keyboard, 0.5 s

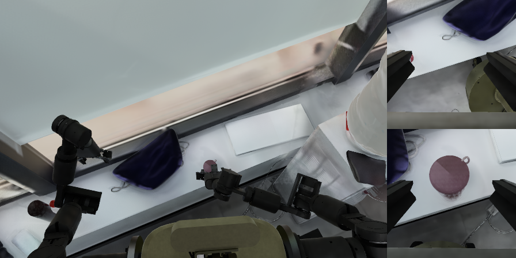R 58 1343 434, -5 84 54, 100 1 9, 78. L -412 1131 406, -1 100 2, 100 0 4, 78. Camera 1518, -2 90 43, 100 2 0

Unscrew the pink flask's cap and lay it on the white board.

R> a4 f22 w14
